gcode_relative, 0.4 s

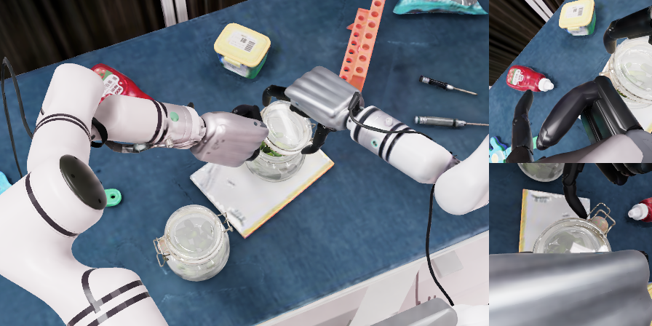R 427 -55 128, 7 56 -83, 91 31 28, 88, tips -18 77 136, -28 151 144, -26 81 86, -41 79 74, -58 83 60. L 458 46 155, 65 -6 -76, -56 -71 -42, 103, tips 6 68 145, 15 157 148, 22 81 90, 34 79 73, 52 87 62. Camera -1 195 1030, 40 -16 -90, -38 -93 0

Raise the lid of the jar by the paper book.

T1 G91 G1 X-3.6 Y-12.3 Z8.9 A15.5 B-4.6 C-0.3 S78.9
T2 G91 G1 X11.8 Y-34.7 Z9.7 A-0.7 B2.0 C-2.6 S103.0
